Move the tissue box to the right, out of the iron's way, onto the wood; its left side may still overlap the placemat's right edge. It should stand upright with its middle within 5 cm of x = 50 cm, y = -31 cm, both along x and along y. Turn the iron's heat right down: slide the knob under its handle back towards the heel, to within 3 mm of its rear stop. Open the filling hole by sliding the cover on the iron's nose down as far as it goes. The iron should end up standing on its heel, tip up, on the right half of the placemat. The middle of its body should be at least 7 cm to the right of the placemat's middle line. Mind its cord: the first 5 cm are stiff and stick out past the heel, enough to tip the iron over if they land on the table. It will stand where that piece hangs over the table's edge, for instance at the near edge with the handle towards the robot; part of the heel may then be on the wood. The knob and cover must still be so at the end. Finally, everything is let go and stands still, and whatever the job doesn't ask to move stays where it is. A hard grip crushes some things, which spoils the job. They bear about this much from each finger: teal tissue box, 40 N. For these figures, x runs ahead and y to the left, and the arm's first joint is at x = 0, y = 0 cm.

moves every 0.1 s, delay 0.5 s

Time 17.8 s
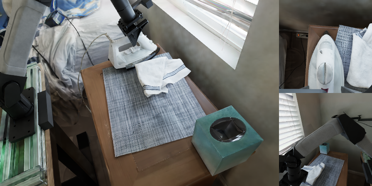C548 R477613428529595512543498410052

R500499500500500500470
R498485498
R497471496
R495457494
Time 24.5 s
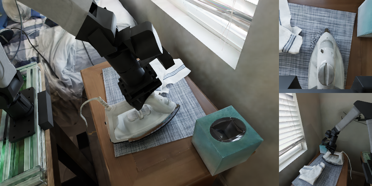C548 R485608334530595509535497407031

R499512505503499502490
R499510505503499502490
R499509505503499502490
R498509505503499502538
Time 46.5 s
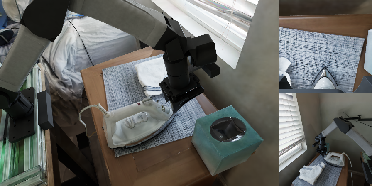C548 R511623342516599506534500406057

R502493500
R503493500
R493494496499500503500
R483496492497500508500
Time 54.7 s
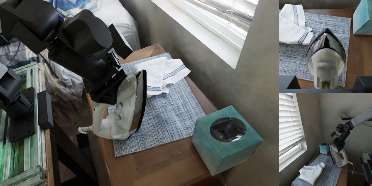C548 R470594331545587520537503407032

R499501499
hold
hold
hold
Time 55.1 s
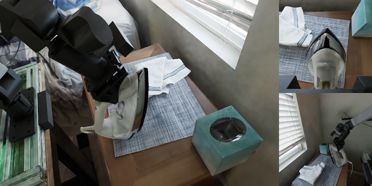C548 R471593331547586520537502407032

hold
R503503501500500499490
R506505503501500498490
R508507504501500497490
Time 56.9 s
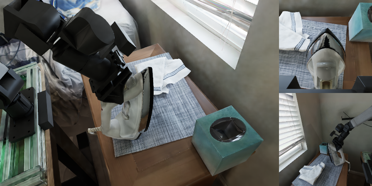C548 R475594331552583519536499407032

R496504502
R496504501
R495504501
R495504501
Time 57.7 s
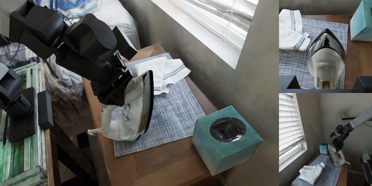C548 R475596331551584520537499407032

R495503501
R489504498503500497505
R484504494505500492500
R477504492507500488500
R474505490507501488500
R474506490507500488500
R474507491507500488500
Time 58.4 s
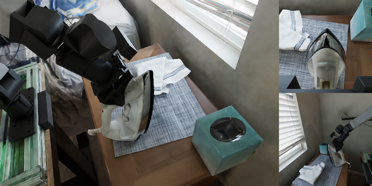C548 R475597331553582521537499407032

R474508491506500489500
R474509492505500489500
R473510492504499492500
R473511492504500494500
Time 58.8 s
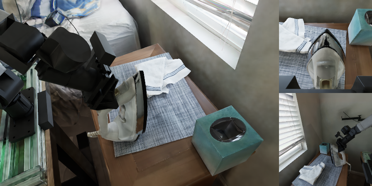C548 R469597328568568527537500407033

R475511493503500497500
R477510495502500498500
R480509496
R485507498
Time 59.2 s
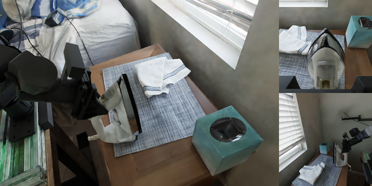C548 R462598326577556531537500407033

R487506499501500502500
R488506499
R486507498502501501500
R486507498
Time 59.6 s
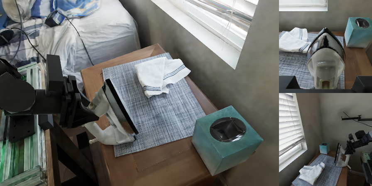C548 R456600323580551532537501407033

R486507498
R488506499
R491505501
R493505502502500503500
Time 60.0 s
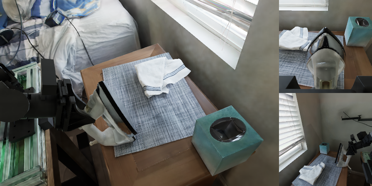C548 R454601322581549532537500407033

R494504502502500503500
R494504502502500503500
R494504502502500503500
R495504502502501503500
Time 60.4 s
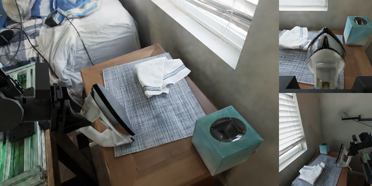C548 R452602321581548532537500407033

R495504502502501503500
R496504502502501503500
R496504502502501503500
R496503502502501503500
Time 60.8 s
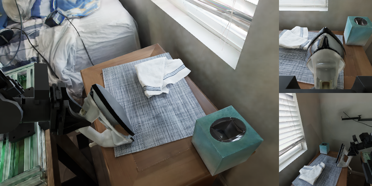C548 R452602321581548533537500407033

R496503502502501503500
R497503502502501503500
R497503502502501503500
R497503502
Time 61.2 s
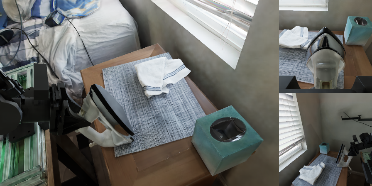C548 R452602321581548533537500407033

R498503502
R498503503
R498503502
R498502502
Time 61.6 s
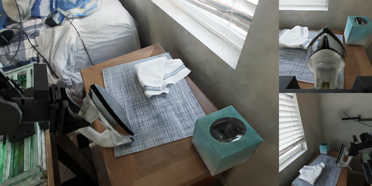C548 R451602321581548533537500407033

R498502502
R498502502
R498502502
R498502502
R498502502
R498502502501500501535
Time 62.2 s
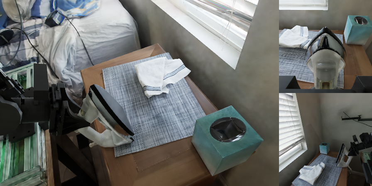C548 R451602321581549532537500407033

R498502502501500501536
R501500499498499498526
R506496493494498494500
R508494491492498493500
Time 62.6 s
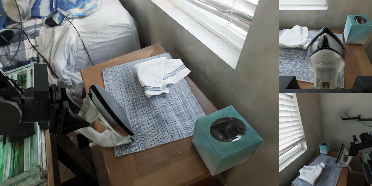C548 R451602321581550532536502407037

R509494491492498493500
R508494492493498494500
R507495493495498495500
R499490493497499497500
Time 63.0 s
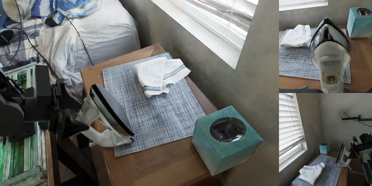C548 R448604324578552534534510407068

R491484493
R485475493500499500500
R482469495500498501500
R480460501500497508500
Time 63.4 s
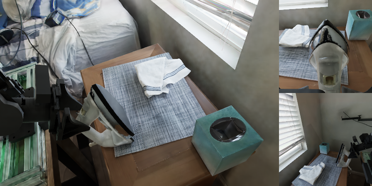C548 R450603322580551533536504407068

R478455507500497514500
R477450509499497519500
R474452508498499524500
R476473510502500521500
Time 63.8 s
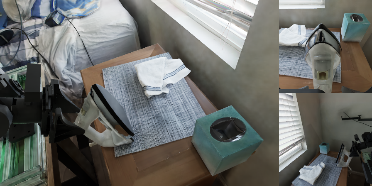C548 R447596316581551528534497406068

R478492511504502516500
R481507511506503513500
R485507509506502510500
R490504506504502507500
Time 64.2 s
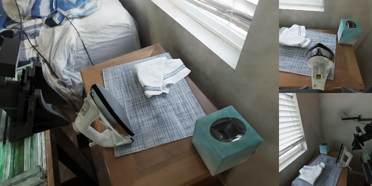C548 R445580314576560526537493407068

R493502505504502505500
R495500503502501503500
R498499502
hold
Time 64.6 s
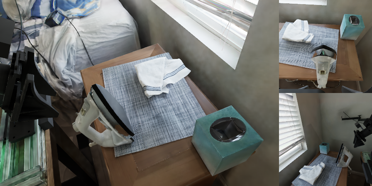C548 R441577316569567527538498407068

R501498499
R502497498
R502497498
R502498499
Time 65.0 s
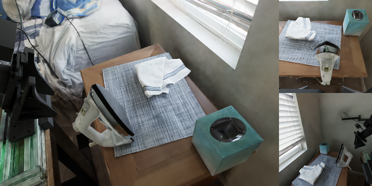C548 R440578317567569528537502407068

hold
hold
hold
hold
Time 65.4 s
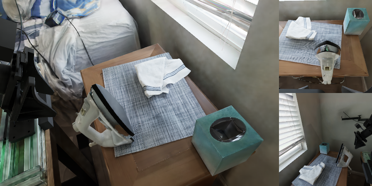C548 R440578317567569528537502407068

hold
hold
hold
hold
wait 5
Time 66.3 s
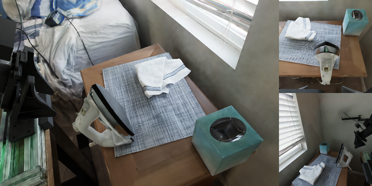C548 R440577317567569527537501407068

done
